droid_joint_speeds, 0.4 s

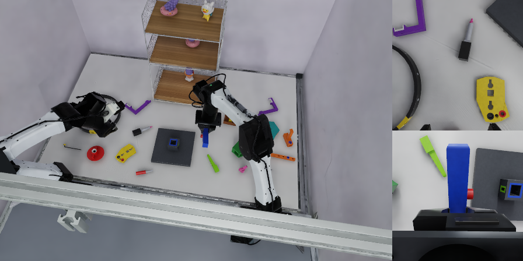R joints 40 120 109 -78 -8 34, 297 -122 121, -9 10 -99, -10 99 11, 22. L joints -36 63 54 -50 -3 7, 232 246 175, 46 -24 -86, -65 -74 -14, 44. Camera -390 -180 1202, 53 7 -84, 15 -99 1

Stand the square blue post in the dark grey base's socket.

[0.00, -0.01, -0.01, 0.01, 0.00, -0.03, 1.00, -0.33, 0.45, 0.40, -0.01, -0.41, 0.15, 0.55]
